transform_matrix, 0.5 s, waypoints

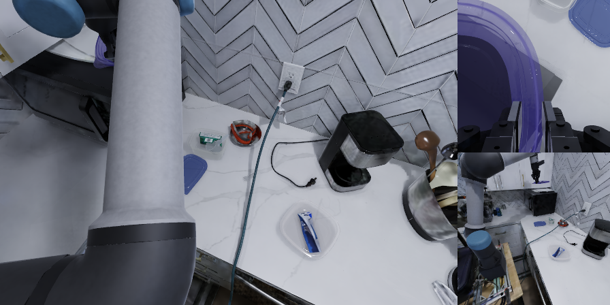R 541 463 481, 24 16 -96, -81 -51 -29, 16. Camera 157 12 827, 53 24 -81, 41 -91 0
matrix: 0.538 -0.809 0.237 0.541 -0.843 -0.513 0.161 0.463 -0.008 -0.286 -0.958 0.481; gripper: 0.016

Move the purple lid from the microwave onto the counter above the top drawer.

matrix: 0.384 -0.891 0.244 0.549 -0.923 -0.367 0.113 0.374 -0.011 -0.268 -0.963 0.331; gripper: 0.000
